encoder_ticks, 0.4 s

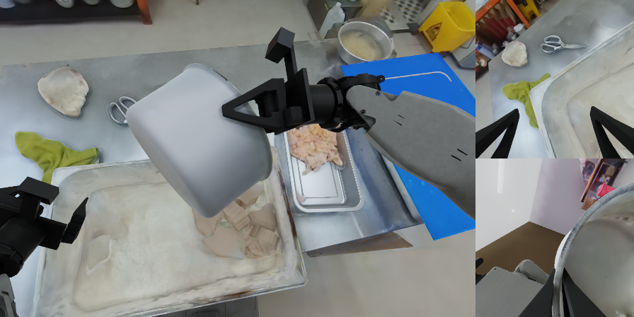R joints -60 -64 74 106 -126 -47 43, 491 -96 413, -14 98 14, 31 18 -94, 8. L joints -20 1 5 -136 -52 47 50, 451 239 190, 79 -3 -62, -34 -85 -39, 89. Camera 321 -70 663, 37 -11 -92, -8 -99 8
1366,1319,2890,3254,615,1518,2534,8,1818,2055,2105,506,1461,2584,2615,89

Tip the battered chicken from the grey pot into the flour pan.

1267,1373,2906,3210,668,1528,2397,0,1818,2055,2105,506,1461,2584,2615,89
